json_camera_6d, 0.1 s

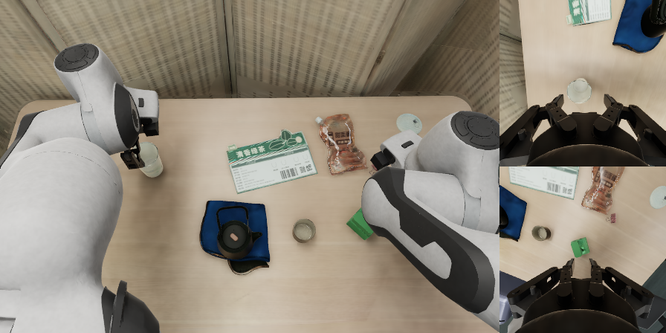R 306 85 757, 1 41 91, 89 -43 18, 32. L -266 -46 844, 1 38 92, 12 92 -38, 85. Camera 903, -1 -41 -91
{"right": {"position": [0.306, 0.085, 0.757], "rotation": [-0.464, -0.805, 0.370, 0.886, -0.427, 0.181], "gripper": 0.032}, "left": {"position": [-0.266, -0.046, 0.844], "rotation": [0.992, -0.118, 0.036, 0.123, 0.916, -0.383], "gripper": 0.085}}

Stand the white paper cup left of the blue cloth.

{"right": {"position": [0.306, 0.085, 0.757], "rotation": [-0.464, -0.805, 0.369, 0.886, -0.427, 0.182], "gripper": 0.032}, "left": {"position": [-0.274, -0.054, 0.853], "rotation": [0.992, -0.117, 0.038, 0.122, 0.905, -0.407], "gripper": 0.085}}
